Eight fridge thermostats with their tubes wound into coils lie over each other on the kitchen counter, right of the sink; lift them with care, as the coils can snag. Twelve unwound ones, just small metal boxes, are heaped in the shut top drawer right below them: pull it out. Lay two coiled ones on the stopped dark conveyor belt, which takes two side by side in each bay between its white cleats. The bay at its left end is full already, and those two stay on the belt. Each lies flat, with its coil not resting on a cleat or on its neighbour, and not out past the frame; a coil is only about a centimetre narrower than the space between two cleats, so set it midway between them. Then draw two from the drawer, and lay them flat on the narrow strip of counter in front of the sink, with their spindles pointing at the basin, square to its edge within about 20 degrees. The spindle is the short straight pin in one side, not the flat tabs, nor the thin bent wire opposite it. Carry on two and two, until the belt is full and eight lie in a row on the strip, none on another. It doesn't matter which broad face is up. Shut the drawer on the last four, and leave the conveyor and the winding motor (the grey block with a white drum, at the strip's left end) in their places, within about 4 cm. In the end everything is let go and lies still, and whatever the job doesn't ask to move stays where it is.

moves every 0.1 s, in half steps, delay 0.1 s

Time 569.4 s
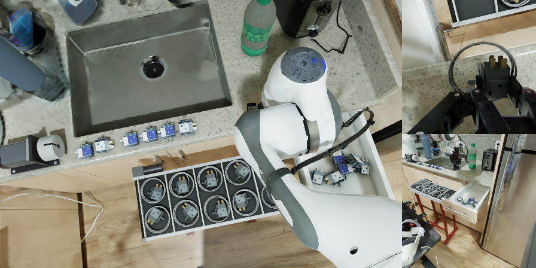C575 R539697304503600506400503499036e557587195

R504638388505472504490
R498646427506474505490
R499646453507476503490
R500630476507480503490
R501614494505484502490
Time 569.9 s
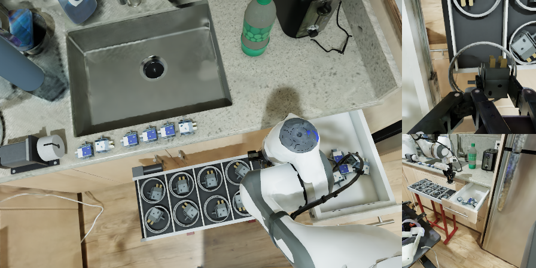C575 R540722287501600506401502486035e558585192

R499590508505488502490
R497572516506492501490
R495554522508494501490
R492542527508494501490
R493524530506496501490
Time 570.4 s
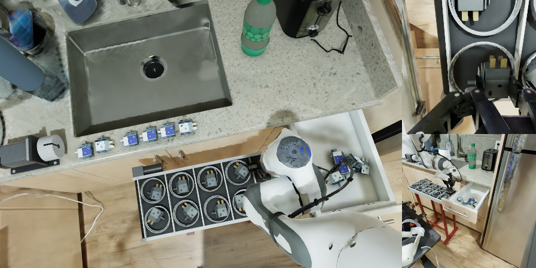C575 R541740283499600506402501482035e560593200

R493510530506498501490
R495500531507498499490
R496496529507498499490
R495494526507498499490
R496496524506498501490
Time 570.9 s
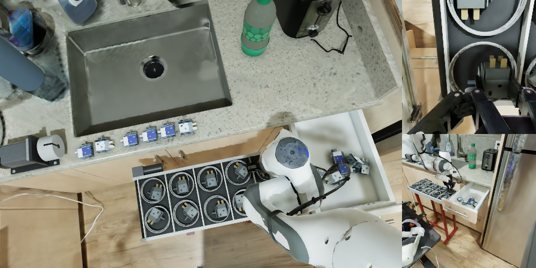C575 R541742284500600507402501481035e560595202

R495498520
R498500514
R499502508
hold
hold
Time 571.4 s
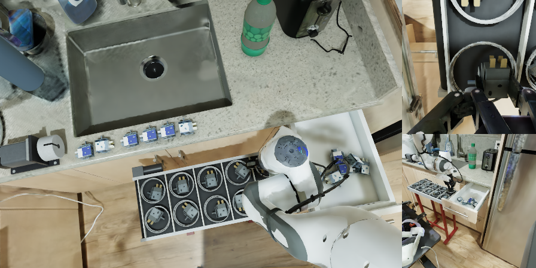C575 R540741287499600509402501481035e559595202

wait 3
R500502496
R500506491
R499510488497500501490
R498514486
R498514486
R498514486496500500490
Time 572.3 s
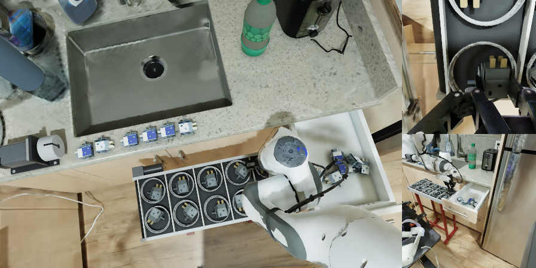C575 R540743286499600508402501481035e559596203

R499508488
R500504491
R499500493498500499516
R501500494498500499516
R501500494498500499516
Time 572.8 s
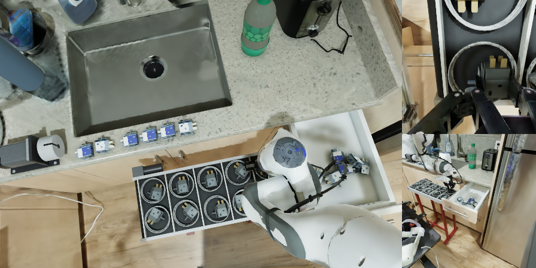C575 R540744285499600507402500481038e559597203

R501500494498500499510
R501478494
R501456494
R518424495
R533396495
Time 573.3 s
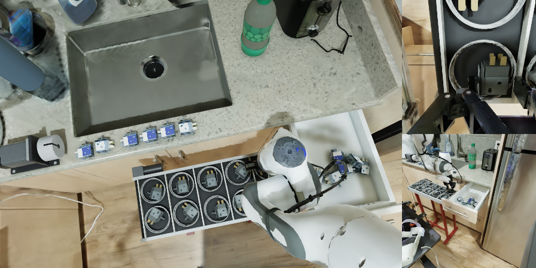C575 R540742286500600508402501480051e560595201

R575394499495502502500
R614402501492504503500
R643420505492506503500
R655434510491506505500
R655452517491506505500
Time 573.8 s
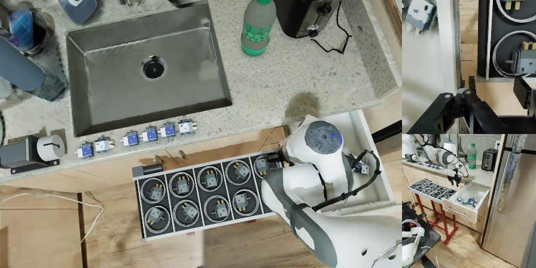C575 R562725289503600506402504482051e566589194

R650464523490506507500
R642478526492504507500
R637492531492504507500
R618504531494504508500
R600512532494504508500
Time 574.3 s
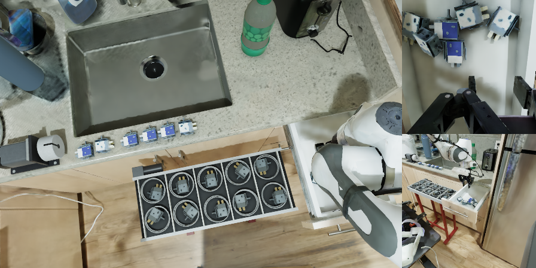C575 R593719293504600502401504485051e575590193

R568514528496502509500
R546512525496502509500
R520510518498502510500
R503506512499502508500
R494504508499500508500
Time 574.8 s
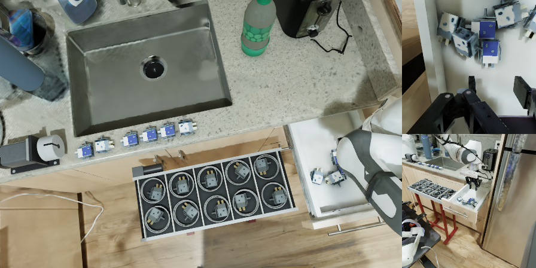C575 R604720296504600500401504486051e579594196

R491504505499500508500
R492502503499500508500
R492504503499502508500
R494504504499502506500
R494502504
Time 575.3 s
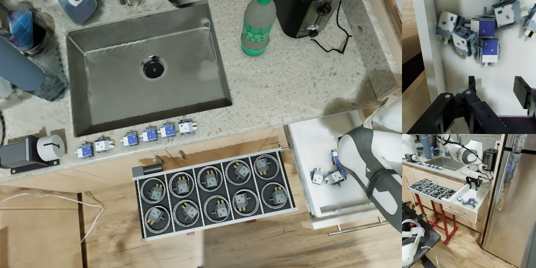C575 R603721296502600500401502486051e580595196

R497502503
hold
hold
hold
hold
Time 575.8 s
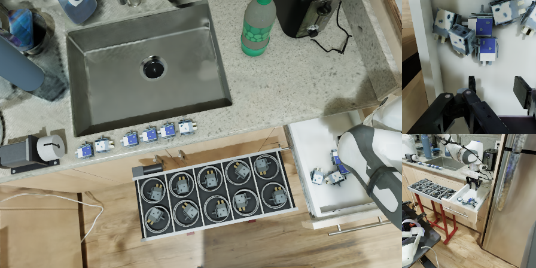C575 R603721297501600500401500487051e580596197

hold
hold
hold
R497500497499496502521
R498502495501492503520
R492506483503476508518
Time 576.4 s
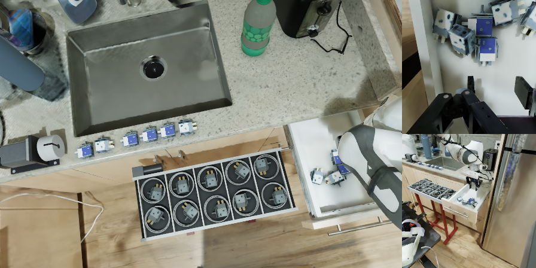C575 R602721297500600500401500485064e581596196

R486510472505462513508
R476520452511438520500
R468526435516420523500
R460534423525404527500
R454538416533394528500
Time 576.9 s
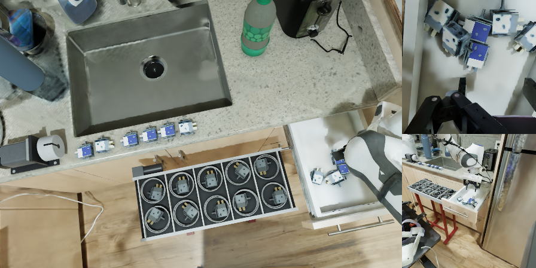C575 R598725290485599502416489447072e588596192

R452542417538396523500
R449546422540402522500
R450554440537422516500
R452558456532440512500
R460558478523462508500
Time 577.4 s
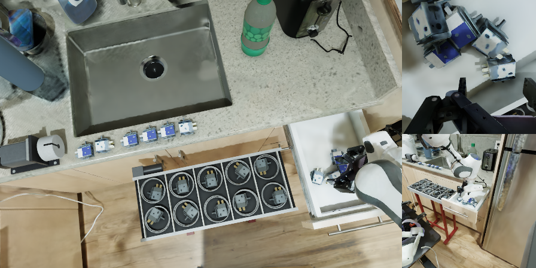C575 R591733277466594508461494408072e600597184

R465556491516478503500
R471550500509488500500
R477544503506494496500
R486536502505496494500
R492530503503496493500
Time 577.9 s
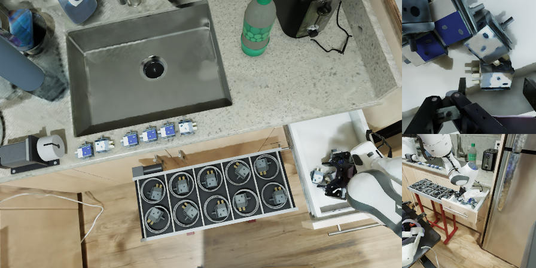C575 R586741276461592510469498405072e605602184

R497524501503496493500
R502518501502498490500
R505514502502498490500
R506514501502498490500
R506512501502498490500
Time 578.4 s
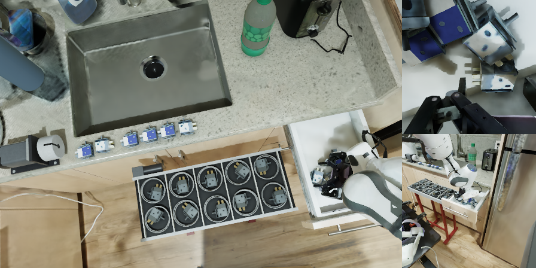C575 R584743276461591511469498405072e605604185

R507512499502498490500
R503510497501498494500
R500508496
R500504496
hold
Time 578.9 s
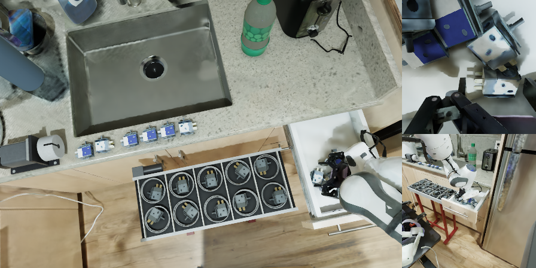C575 R585744276464593511471500404072e605604186

hold
hold
hold
hold
R500498500500500500460
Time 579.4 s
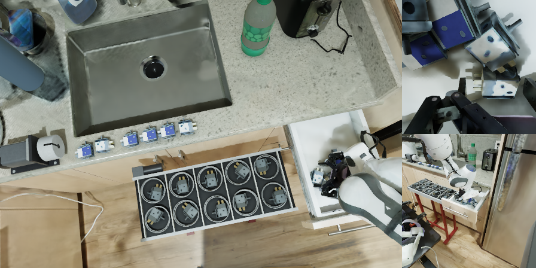C575 R585745276464593511471500404072e605604186

R500498500500500500460
R500498500500500500460
R500498500500500500460
R498498499500500500460
R500498500500500500460
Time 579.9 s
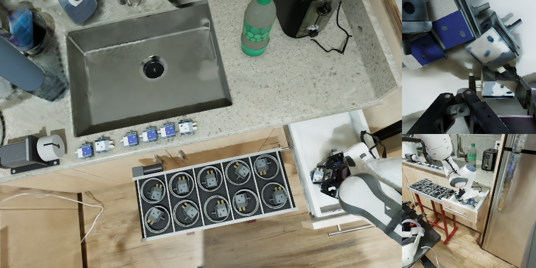C575 R585745276464593511471500404051e604604186

R501480498500500500460
R503462497
R508430497
R510404493
R494380493496506498490
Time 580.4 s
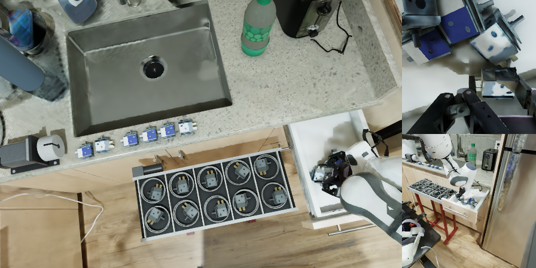C575 R586739278464593513470502404051e603601184

R478366495496512498490
R432374511494526499490
R394386522492536499490
R363400533491546496490
R350408542494552495490
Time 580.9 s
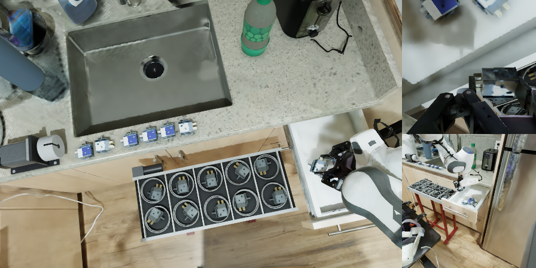C575 R575719283468593516456500410051e593589179

R348408550496556494490
R354408553498556495490
R364410555499558497490
R367412557501560498490
R367422563503560499490
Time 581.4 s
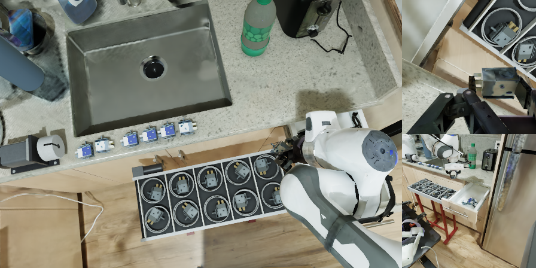C575 R544704293477594524428500431051e573582182

R362434569504560500490
R356456576504558500490
R352476581505558502490
R359494579506554505490
R367510583506550505490
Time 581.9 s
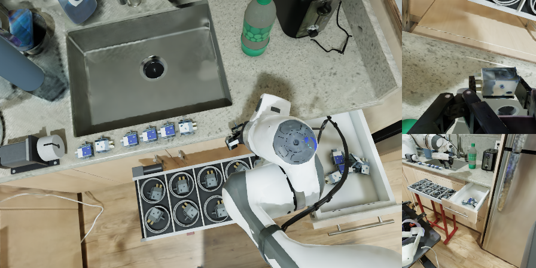C575 R518695303487594532409502458051e558580185

R396536572505538504490
R419554563503530503490
R453568547501518503490
R473572536501510503490
R483564528
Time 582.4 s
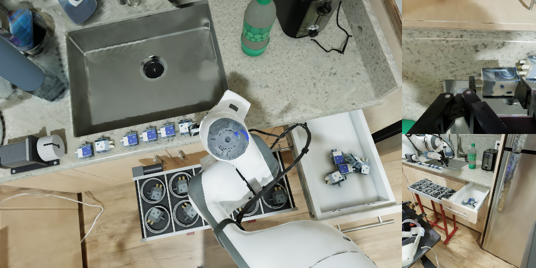C575 R499701310492593537402500478051e547587193

R488554523
R489536519
R492520518
R494510517
R499506517
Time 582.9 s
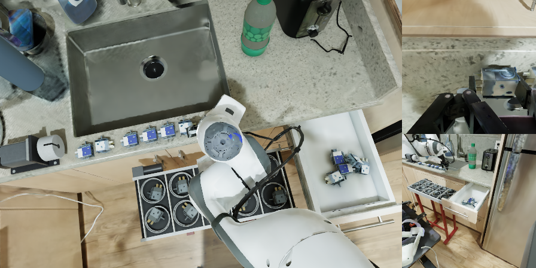C575 R497708311492592537402499480051e545591198

R500506515
R501506513
R499508513
R499506508
R498504504
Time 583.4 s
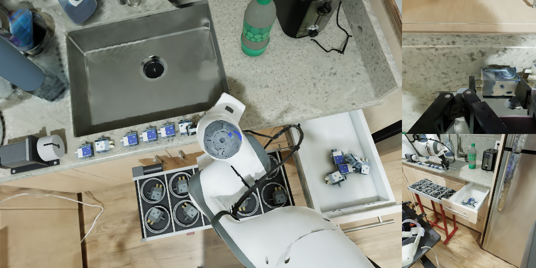C575 R497709313492592538402500480051e545591198

hold
hold
hold
hold
R503500497
R503500497
R502500496
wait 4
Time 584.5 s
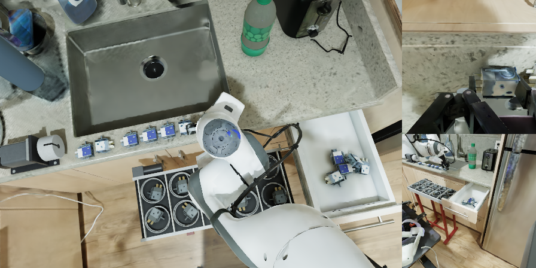C575 R496710313492592537402500480051e544592199

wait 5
R502500496
R502504495
R501506494498500499490
R501508492
R501508494
R501506494
R502506496498500499514
R502504496498500499509
R502504496500500500509
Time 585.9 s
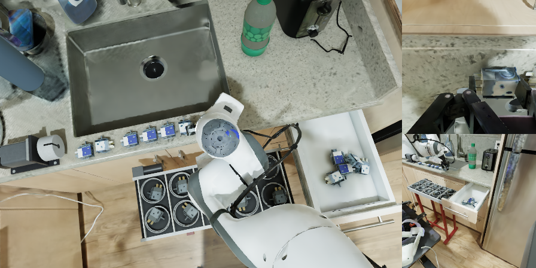C575 R497710312493593536402500480057e544592199

hold
R501482494
R502460490
R523436478497506503500
R543420462494512504500
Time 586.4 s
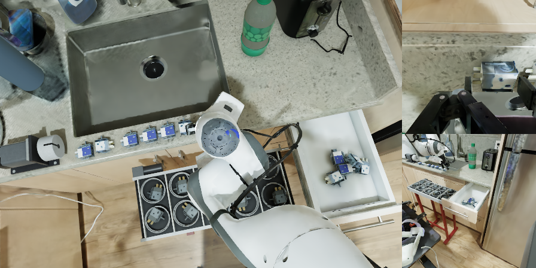C575 R497706313494593537402501480060e545590197

R587440443486528511492
R622466428482540516492
R650494418478552519494
R664510413477556518500
R664520413477560518500
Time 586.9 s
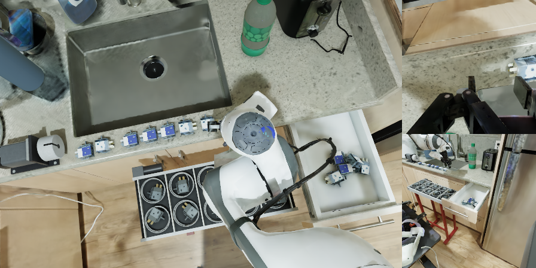C575 R519699305496595530400494506052e551582188

R659524414477562518500
R656532416477564516500
R655538418478564514500
R653544422481564513500
R650546425481564513500
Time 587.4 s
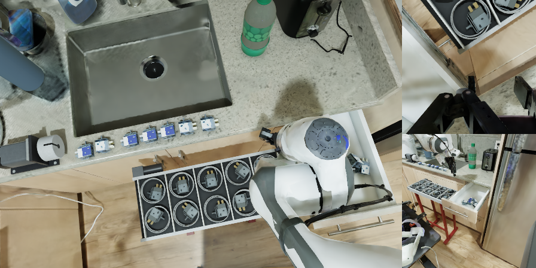C575 R552706293499598518411491545052e559579183

R649548426482564512500
R648548428481566509500
R643550435482564507500
R637552439483562508500
R616550451486554507500
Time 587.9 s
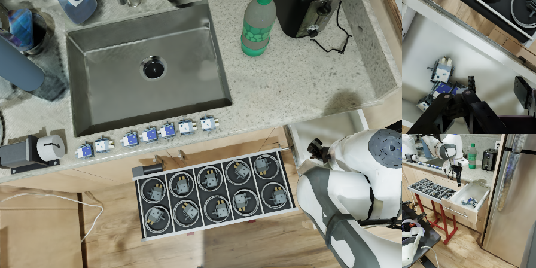C575 R582714280502600506437497578052e565579183

R599548461489548506500
R568538476491536505500
R544530489495528506500
R520522500498516505500
R506516507499510506500
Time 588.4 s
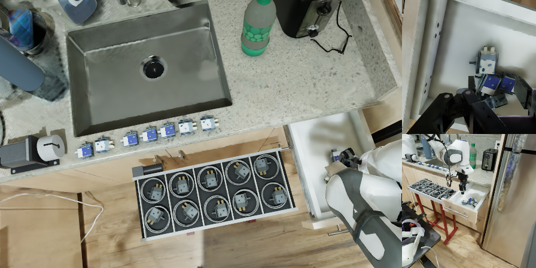C575 R597719273503600500455501589052e568581184

R499512508499506506500
R497510507499504506500
R497510507499504506500
R497510507499504506500
R499510508
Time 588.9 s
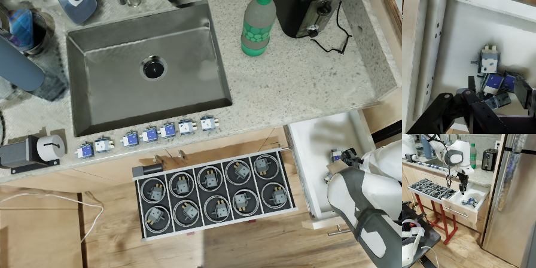C575 R598719273502600500458501591052e569581185

R499508506
R500506504
hold
hold
hold
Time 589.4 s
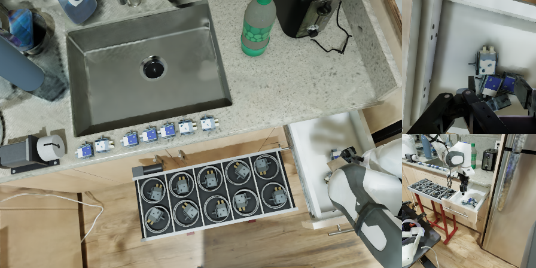C575 R598721274500600499459501591052e569583186

hold
hold
hold
hold
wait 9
R495500496500500500512
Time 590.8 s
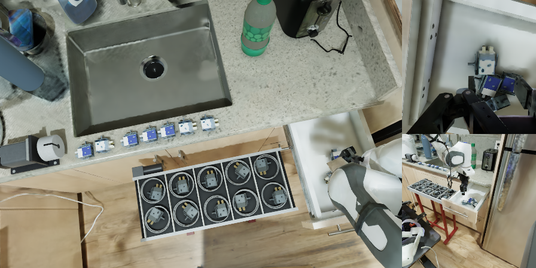C575 R598721274500600499458501591052e569583186

R492502494500500500512
R486514492500500500509
R483526488
R486546492
R493562497
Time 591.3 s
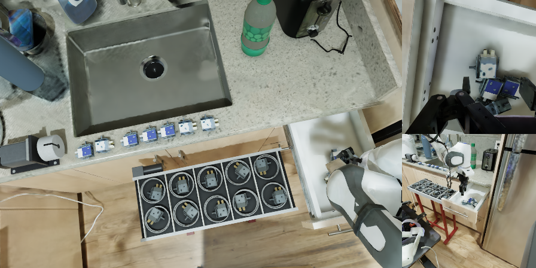C575 R596723273499600498458502591064e570584187

R496580505
R499594508
R500598511
R501596512
R502582514
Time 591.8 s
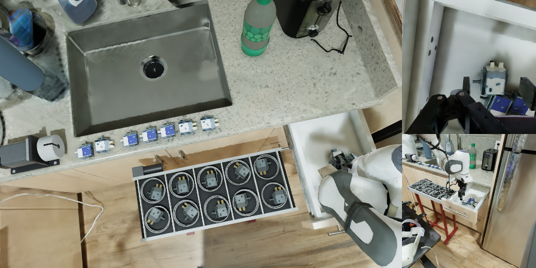C575 R595734271499600498457502590064e571587192

R505568518
R506548520
R506534520
R506522520
R505516518
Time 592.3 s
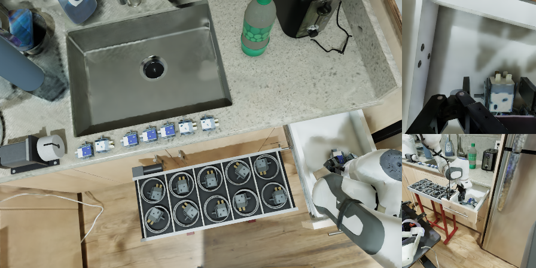C575 R595743271499600497457502590064e573592197

R505514518
R504514515
R504514515
R503514512
R503512508
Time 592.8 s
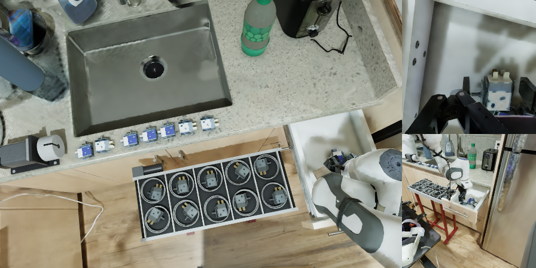C575 R595744272499600499457501591064e573593197

R502508505
hold
hold
R500496500
R499496497
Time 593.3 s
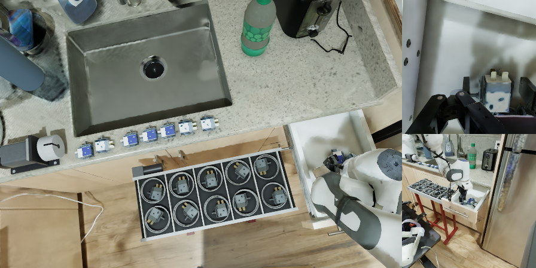C575 R596745273500600500458500591064e573595199

R499496497
R499496497
R499496497
R500496496
R500496496
R500496496
R499496497
R497496497
R497496497
R497496497
R497498497
R498498495
R498500495
R500500496
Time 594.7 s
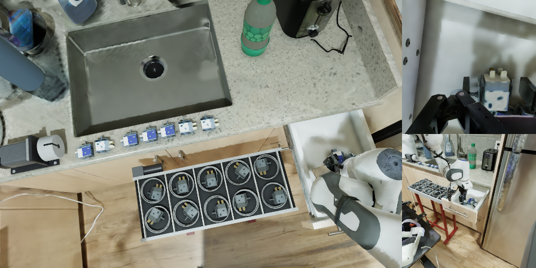C575 R596745273500600500458500591064e573594198

hold
hold
hold
hold
R500500500500500500460
R500500500500500500460
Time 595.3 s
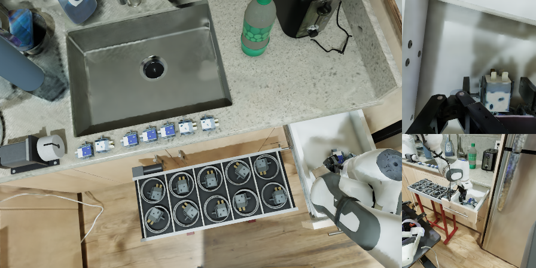C575 R595745273500600499458501591062e573594198

R500500500500500500460
R500500500500500500460
R500500500500500500460
R500500500500500500464
R500482500500500500464
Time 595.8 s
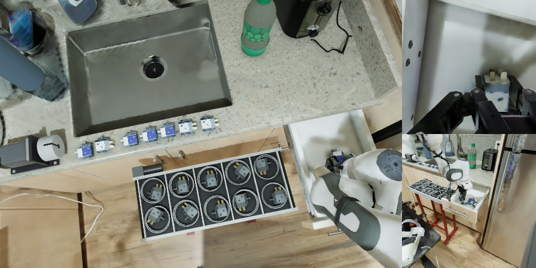C575 R595745273500600499458501591036e572594198

R502464501500500500464
R500436500
R501414498
R490392502500494500490
R480380506500486500490
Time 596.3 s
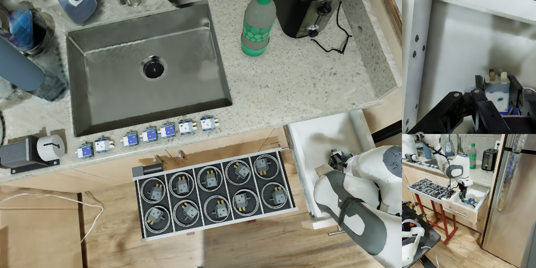C575 R596735274500600500458500591036e571589194

R458394516500460500490
R439412523500434500490
R424432532498414499490
R418444540499402497490
R417448548499396497490
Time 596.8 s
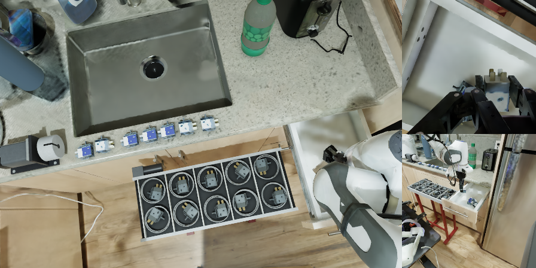C575 R584719278499600500429500570036e567582186

R420448556499394497490
R420446561501394498490
R423444564501394498490
R423444564501394498490
R422444566502392496490
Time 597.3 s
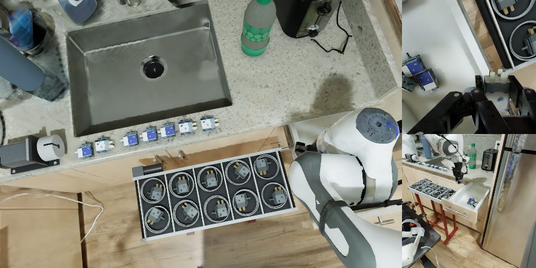C575 R566709286499600500401499512036e564581185

R423446569502392496490
R422450570501392498490
R421458574501394498490
R419466578501394498490
R416480581501394498490
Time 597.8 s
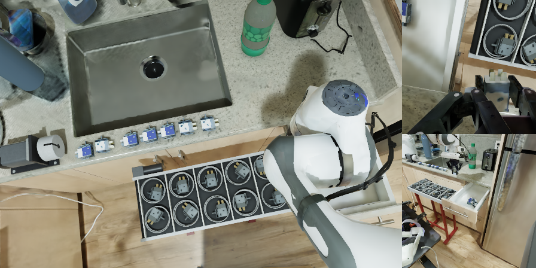C575 R550698294500600501414500448036e561582187

R412488583501394498490
R409500586500394500490
R407506590500394500490
R406514592500394500490
R406518594500394500490
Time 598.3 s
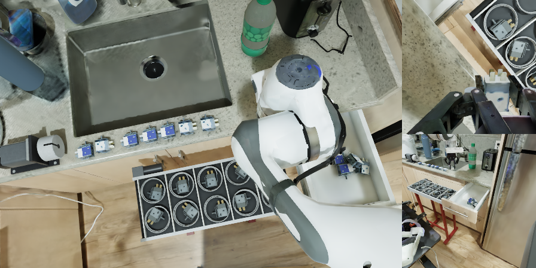C575 R534695303501600501458501409036e559587194

R414522589500404500490
R422522586501414503490
R441536572501436503490
R455550561501454503490
R471562546501472503490
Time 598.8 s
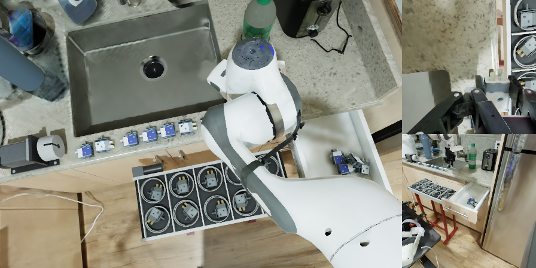C575 R517698313501600500513500401036e556598204

R477566536501484503490
R482558531504490502490
R482550531505494502490
R484532535505494502490
R489520534505496502490
